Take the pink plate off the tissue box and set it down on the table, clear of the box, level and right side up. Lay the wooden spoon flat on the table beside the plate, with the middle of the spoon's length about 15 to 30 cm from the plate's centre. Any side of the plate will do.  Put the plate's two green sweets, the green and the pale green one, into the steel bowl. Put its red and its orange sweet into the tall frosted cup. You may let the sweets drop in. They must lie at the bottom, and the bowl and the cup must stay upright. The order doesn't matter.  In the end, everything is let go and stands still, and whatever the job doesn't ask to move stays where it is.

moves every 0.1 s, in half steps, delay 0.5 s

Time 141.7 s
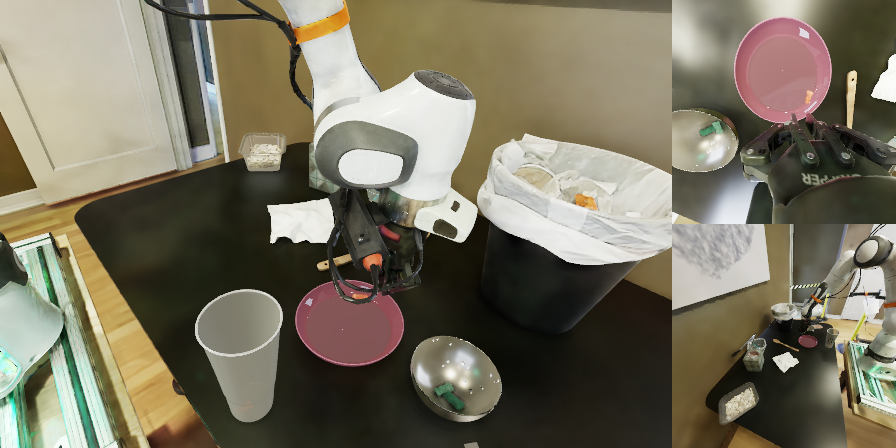C534 R524610366496599515475484596023e452461333

R493520526501512502500
R494518525503512501500
R495516522503510501500
R497514517503506501500
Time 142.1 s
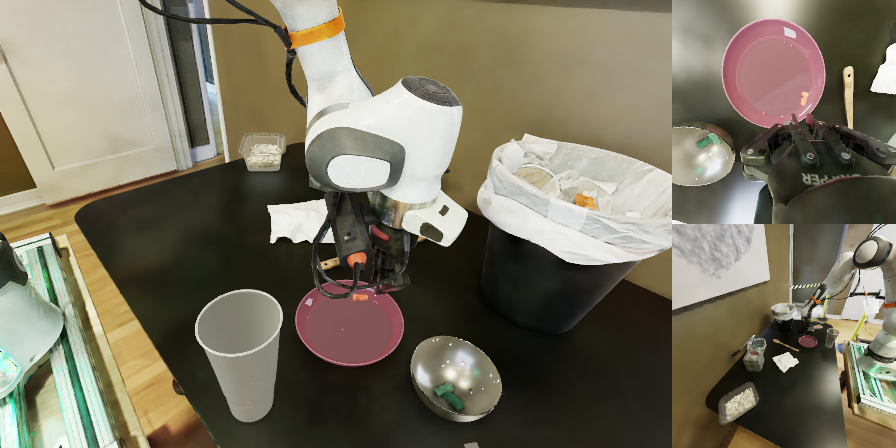C534 R522612368497599517483483597023e452461335

R498510514
R500508513
R500506513
R500506513
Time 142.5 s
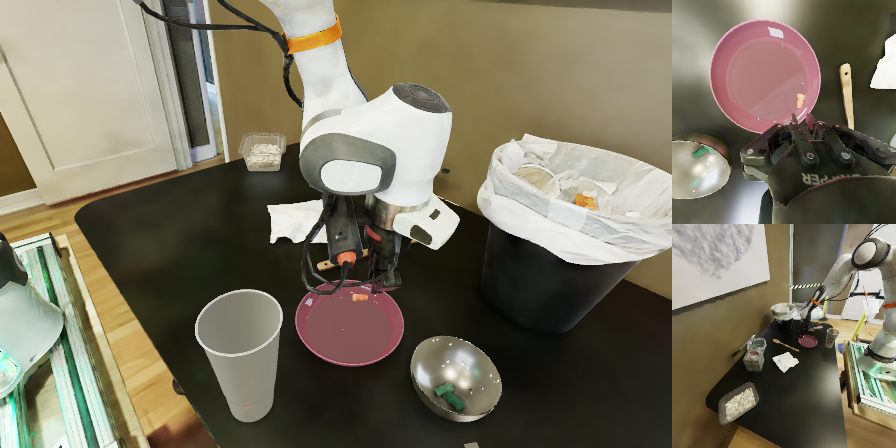C534 R521614371498598517489482598023e453462336

R499506512
R501506511
R502506508
R503504505
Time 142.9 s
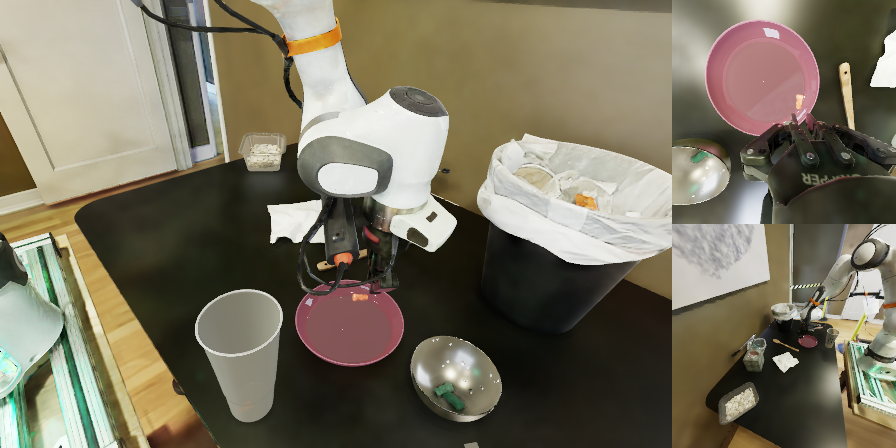C534 R521615371498598518491482598023e454463336

R505502502
R505500502
R506500499
R504500500
hold
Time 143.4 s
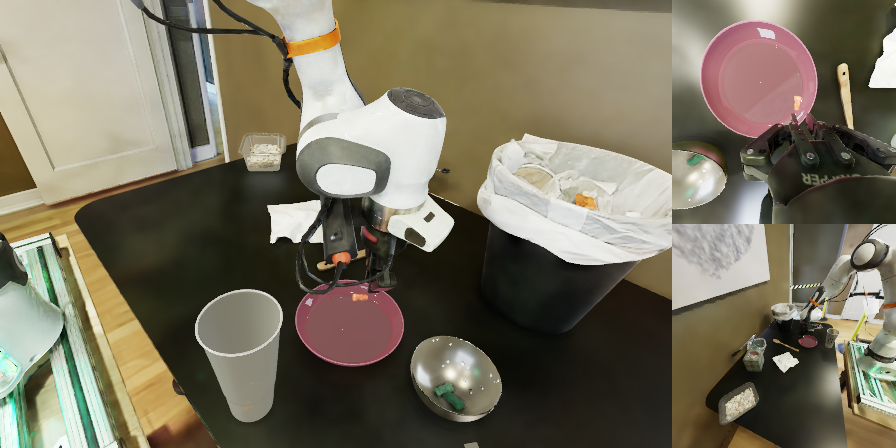C534 R520616373498598518491482598023e454463336

hold
hold
hold
R485506496498508501500
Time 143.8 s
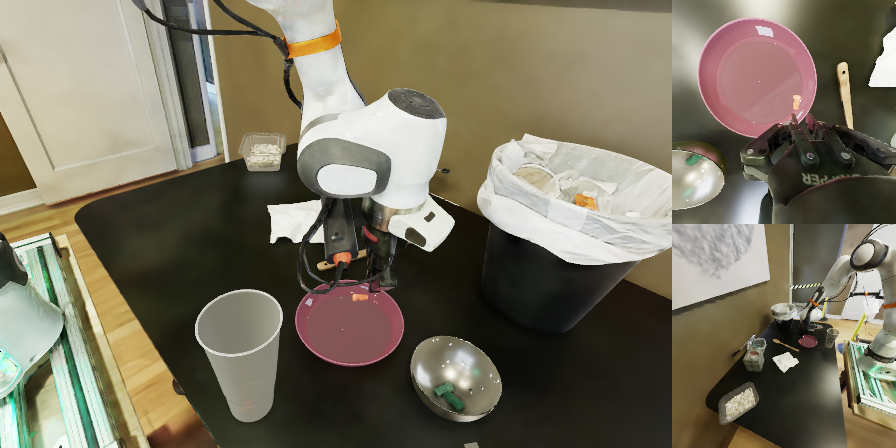C534 R521616373498598519491481598023e454463336

R471514496498514501500
R458522496498520501500
R453524494497520499500
R461520493497516499500
R473516495499510498500
R485514496
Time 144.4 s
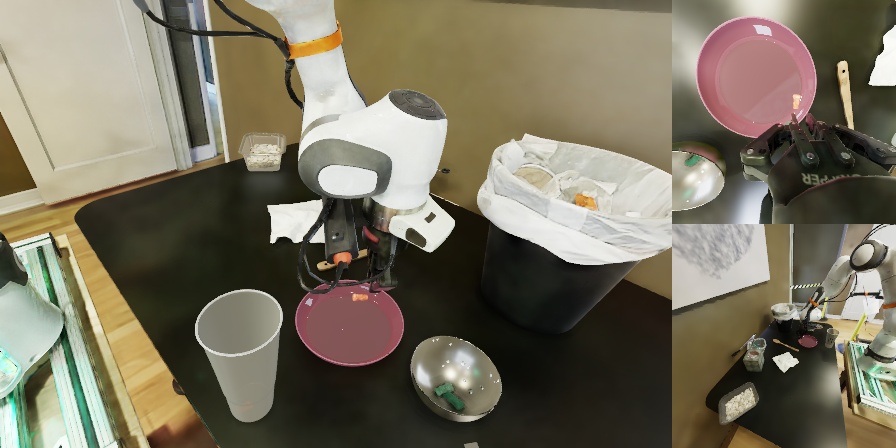C534 R521616373498598519493481598023e454464337

R491512500
R493512504
R494512505
R496512506
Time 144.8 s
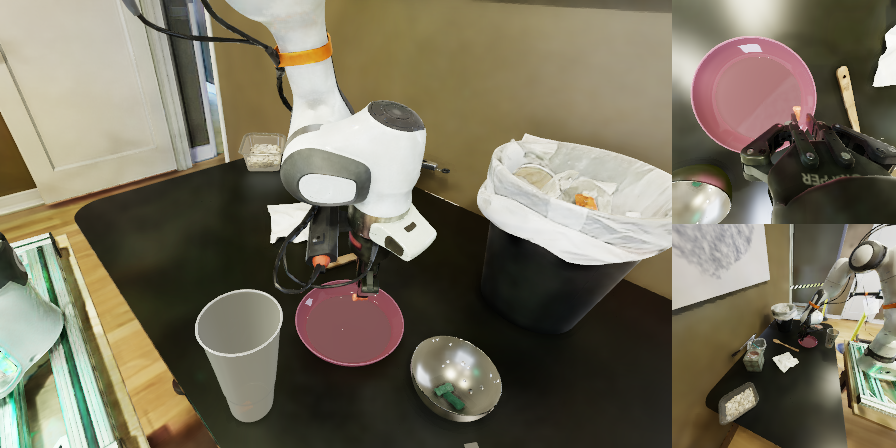C534 R516620373499598518503482598023e455464338

R497510508
R500510509
R501508511
R503508510
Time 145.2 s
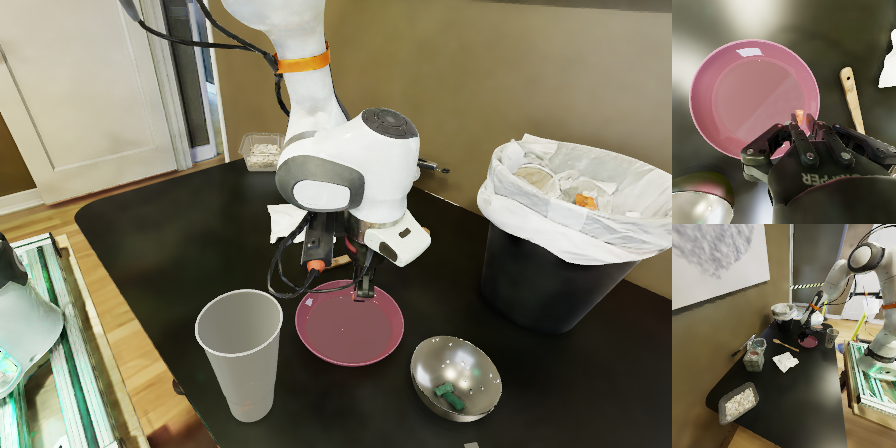C534 R515622373499598518504482598023e456465338

R502508508
R502508508
R501506506
R501504506
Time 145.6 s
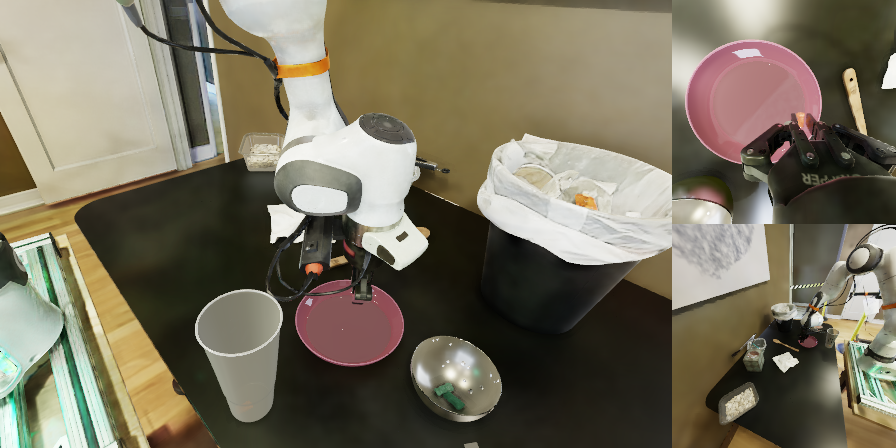C534 R514624373499598518504482598023e457466338

R501504506
R501504506
R501504506
R501504506
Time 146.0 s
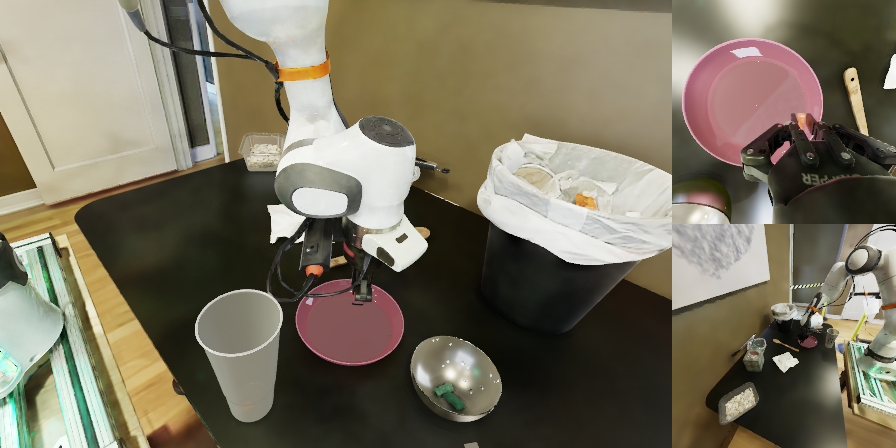C534 R514625373499598518504482598023e457467339

R498504505
R497504504
R496504502
R497504499
R497504499
R497504499500500500478
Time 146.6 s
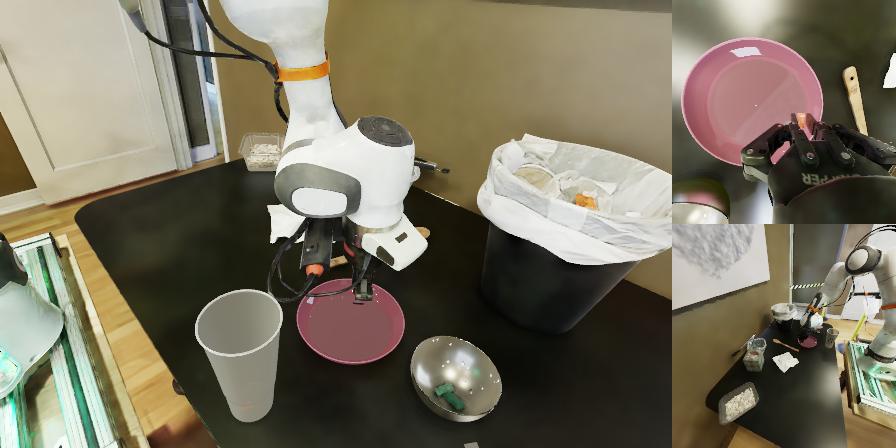C534 R515625374500598518504482598023e457467339

R497504499500500500478
R496504500500500500481
R497504499500500500490
R497484499500500500491
R497466499498500501491
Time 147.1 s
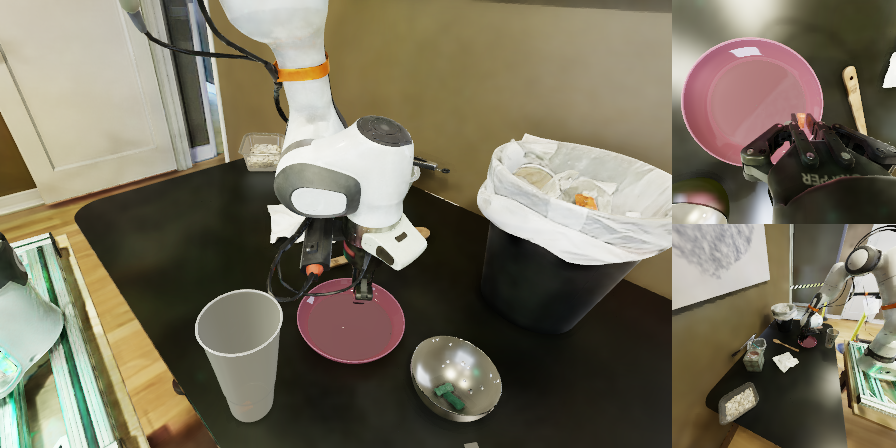C534 R515625374501598518504482598021e457467339

R492432493
R487400487496500502491
R469366464492498502491
R449342442490498503491
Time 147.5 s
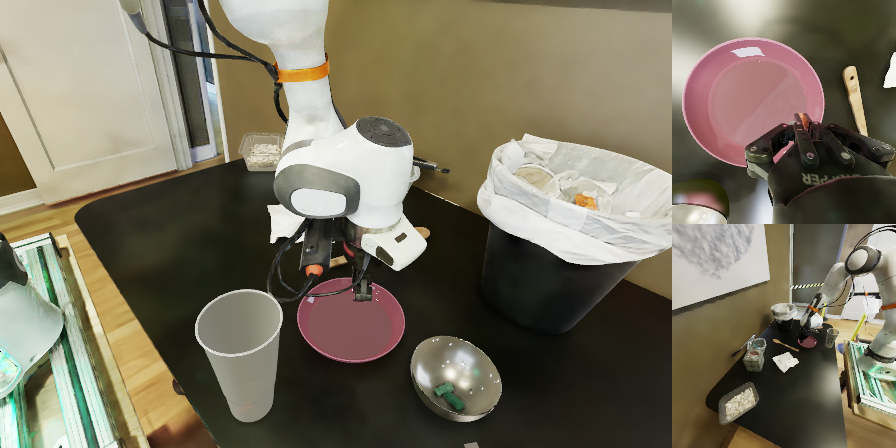C534 R515625374501598518504482598010e457467339

R448370445490498503491
R435372432489498501491
R424374419487498502491
R413372405486498503491
R426396423490498503491
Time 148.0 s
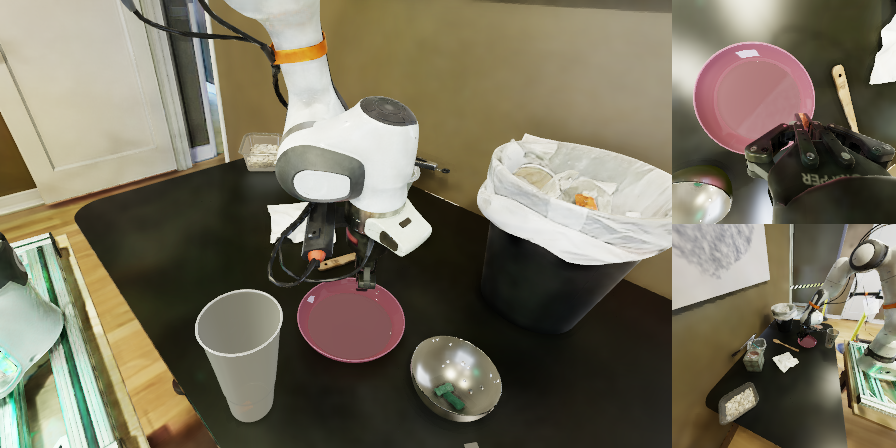C534 R516617374501598518505482598010e452462338

R422392418489498501491
R414394411489498501491
R404390396487498502491
R420412415489498501491
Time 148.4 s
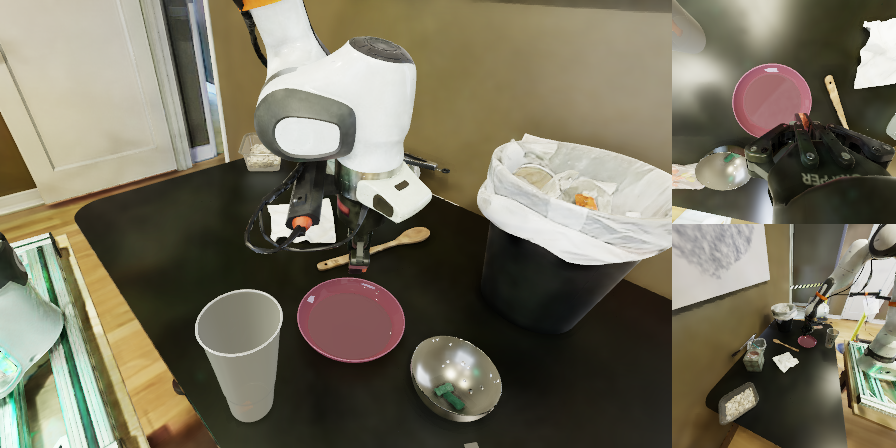C534 R510601367501599515505485599010e438450336

R422426418491498500491
R422440418491498500491
R420446410491498500491
R434456425492498502491
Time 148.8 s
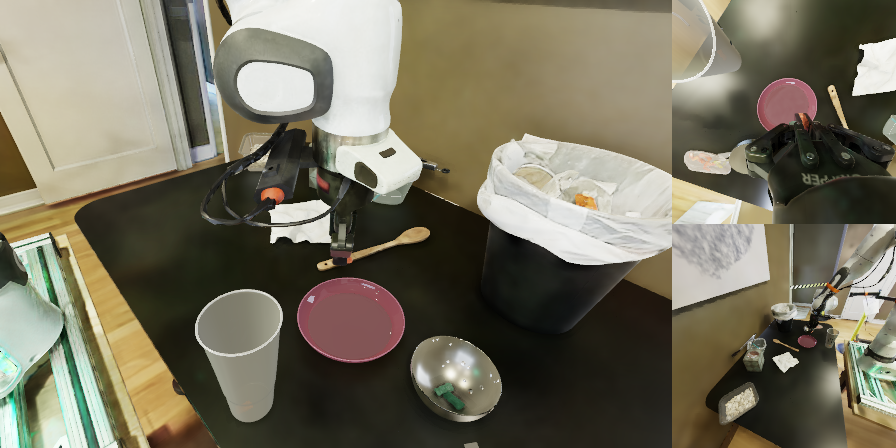C534 R503588357500599511505489599010e422442331

R432464422492498502491
R430474416491496500491
R426480409491496500491
R433484424494496501491
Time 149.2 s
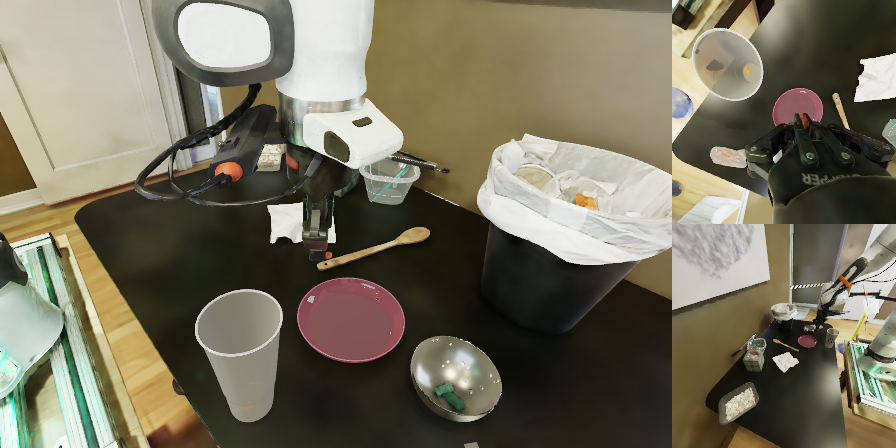C534 R495579347500600508505492600010e407438327

R440492432494494501491
R447498442494494501491
R451504446494494501491
R456506451496494500491
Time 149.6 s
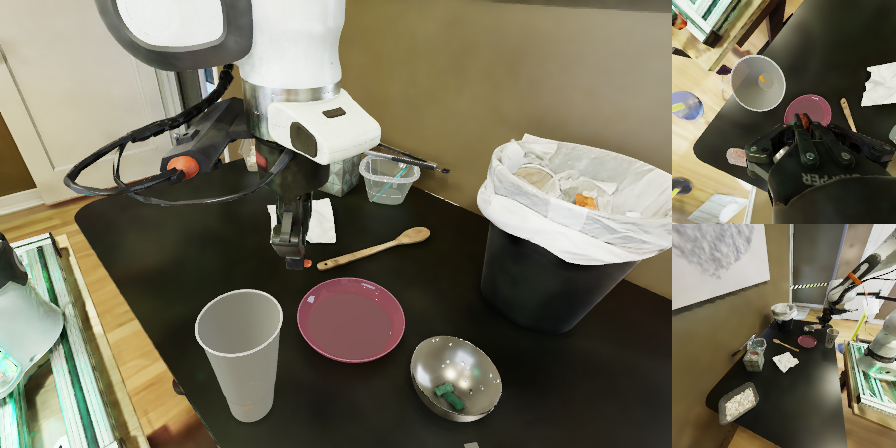C534 R488576338500600506506494600010e398437325

R463504456495494498491
R469502460495494498491
R472500465496494497491
R474500466496494497491
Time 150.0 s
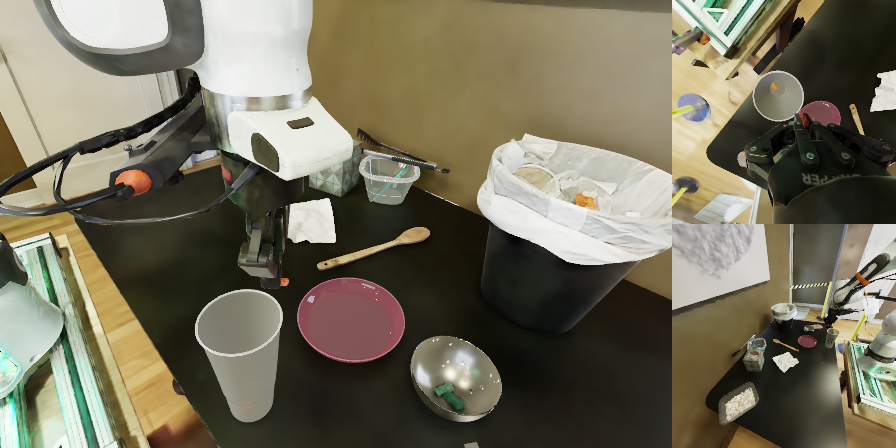C534 R482577330500600504507496600010e392437324

R474500466496494497491
R474500466496494497491
R477496471496494497491
R481494476496494497491
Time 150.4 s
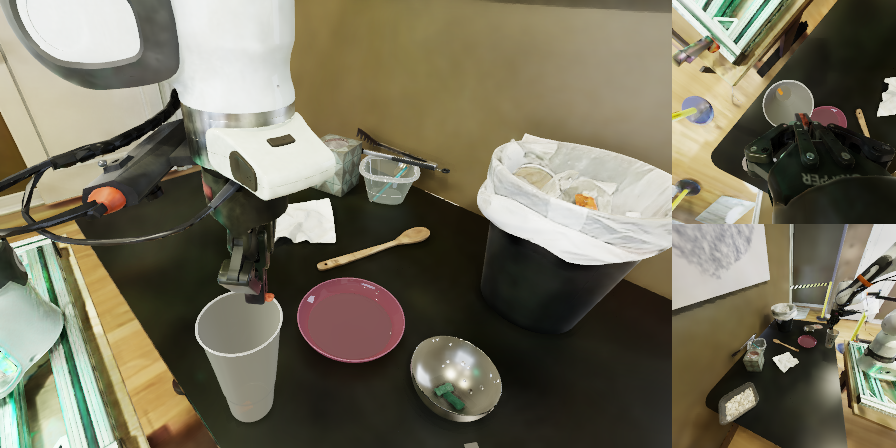C534 R479579326498600503507497600010e391437323

R483492479496494497491
R484490481496494497491
R484490481496494497491
R484490481496494497491
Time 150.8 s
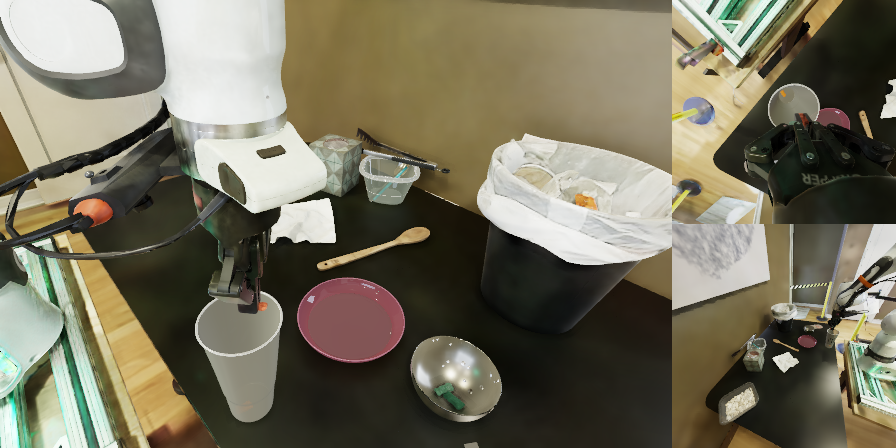C534 R477580324498600502507498600010e390437323

R486492485498494496491
R489494492
R494496496
hold
hold
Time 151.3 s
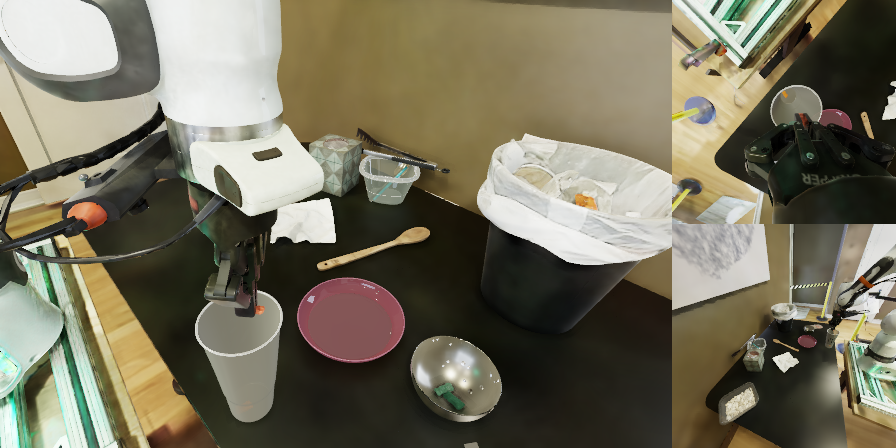C534 R477580323498600502506499600010e390437323

hold
hold
hold
hold
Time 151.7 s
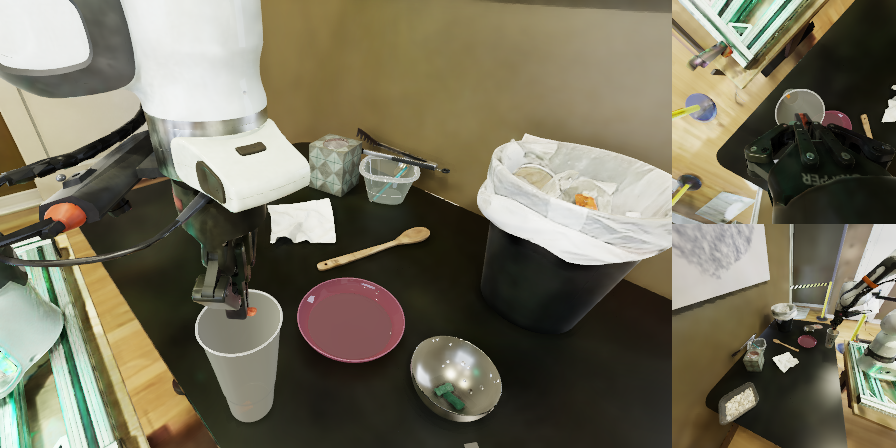C534 R475579321500600501504499600010e386438323

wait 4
R504500500
R504498500
R504498500
hold
hold
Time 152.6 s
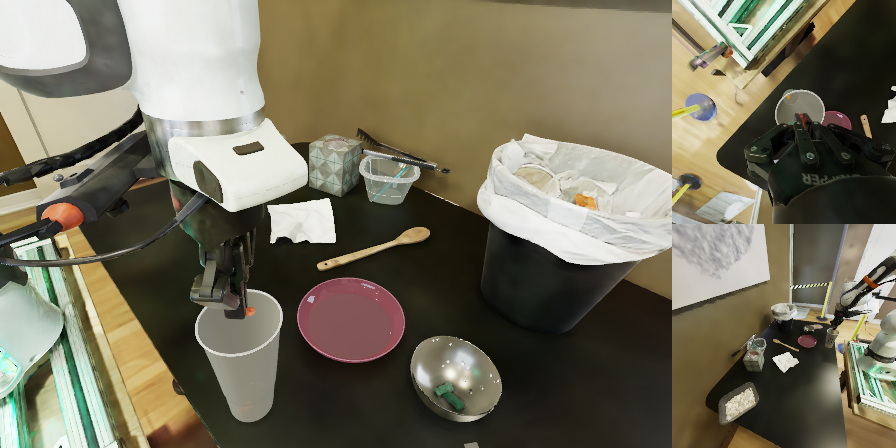C534 R475579321500600501504499600010e385438323

hold
hold
R500500500500502500540
R500500500500502500540
